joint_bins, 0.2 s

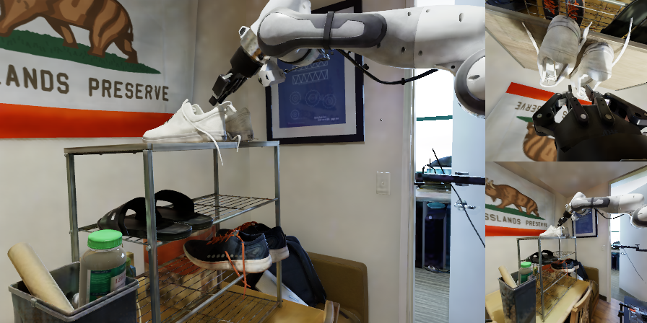R joints 4 6 -5 -75 1 131 -19, 738 -2 750, 76 -1 -65, -18 96 -23, 38. Camera 130 694 621, 60 -80 -6, -80 -60 -2

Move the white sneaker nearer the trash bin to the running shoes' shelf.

129 135 128 124 126 138 131 110
